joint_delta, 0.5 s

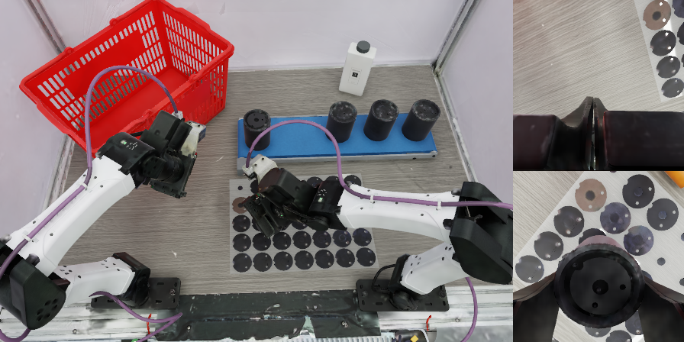R joints 65 81 49 -19 13 16, 172 -8 99, 46 45 -77, 70 -71 0, 72. L joints -31 65 59 -61 -5 -10, 196 196 168, 38 -14 -91, -35 -94 -1, 0. Camera -201 4 945, 50 3 -87, 1 -100 -2

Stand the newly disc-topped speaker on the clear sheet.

R501520460550500497490
